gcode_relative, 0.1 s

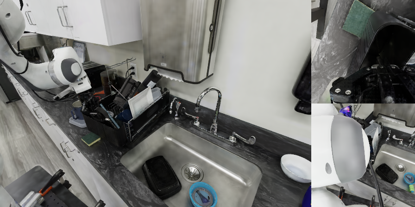R 456 152 288, 9 -15 -99, 94 33 3, 4. Camera 71 -458 740, 73 46 -51, 52 -85 -3

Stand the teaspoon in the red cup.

G91 G1 X-0.7 Y2.1 Z11.0 A0.0 B0.0 C0.0 S0.0
